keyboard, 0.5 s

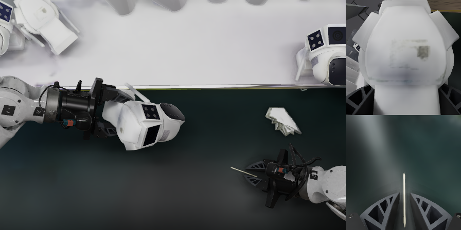R 208 850 108, -65 72 24, 35 0 94, 16. L -102 703 227, 90 44 1, -29 62 -73, 65. Camera 836, 0 95 31, 100 0 0

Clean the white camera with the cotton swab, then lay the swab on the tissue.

R> a1 f1 x16 L> x41
